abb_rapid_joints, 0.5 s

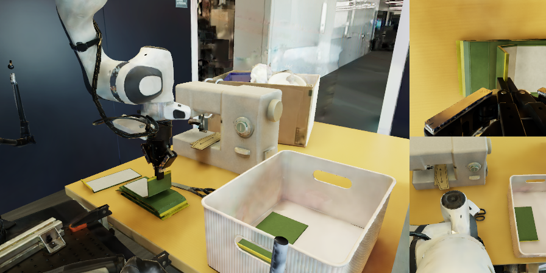R joints 6 19 6 -134 -3 152 9, 499 107 99, -3 0 -100, -8 100 1, 4. Camera 73 -566 493, 63 70 -33, 75 -66 0
MoveAbsJ [5.8,19.3,5.8,-133.9,-3.3,151.7,9.3], vmax, fine, tool0;
g_MoveTo 3.6;

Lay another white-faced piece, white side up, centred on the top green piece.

MoveAbsJ [6.0,20.1,5.2,-134.6,-5.2,154.6,10.1], vmax, fine, tool0;
g_MoveTo 0.0;
